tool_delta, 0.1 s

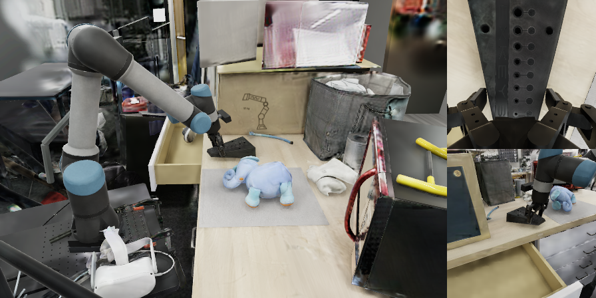R -21 622 1222, 24 97 10, 39 0 -92, 77. Camera 657, 0 45 89, 100 0 0

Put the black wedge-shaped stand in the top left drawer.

R510501457500469501460
